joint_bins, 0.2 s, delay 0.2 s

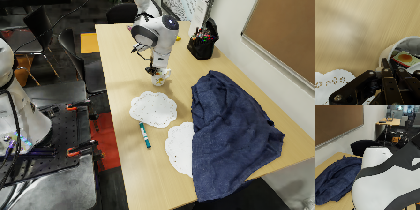R joints 43 39 -25 -115 64 141 34, 554 237 90, -1 36 -93, 91 40 15, 6. Camera 274 -465 654, 29 62 -73, 94 -34 8

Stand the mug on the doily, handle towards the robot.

122 131 129 137 115 115 108 0
